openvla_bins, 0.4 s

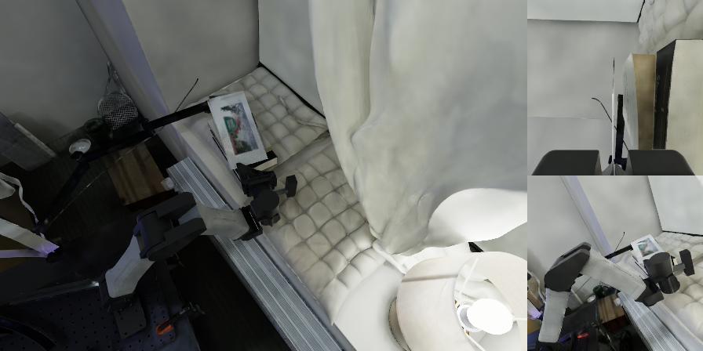R -74 -27 858, -27 -84 47, 2 48 88, 1. Camera 891, 0 -50 -87

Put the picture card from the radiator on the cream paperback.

128 128 128 128 129 128 0
